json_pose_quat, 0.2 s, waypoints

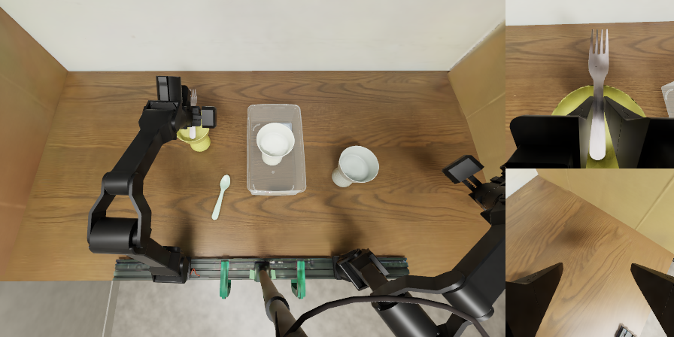R 189 -518 245, 35 -50 -79, -82 -58 1, 84. L 465 225 143, 59 -4 -80, -5 -100 1, 10. Camera 62 31 788, 32 -1 -95, 0 -100 0
{"right": {"position": [0.189, -0.518, 0.245], "rotation": [0.153, 0.841, -0.434, 0.284], "gripper": 0.084}, "left": {"position": [0.465, 0.225, 0.143], "rotation": [0.014, 0.950, -0.023, 0.312], "gripper": 0.010}}

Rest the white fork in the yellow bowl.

{"right": {"rotation": [0.153, 0.841, -0.434, 0.285], "gripper": 0.086}, "left": {"position": [0.463, 0.225, 0.137], "rotation": [0.016, 0.949, -0.026, 0.314], "gripper": 0.000}}
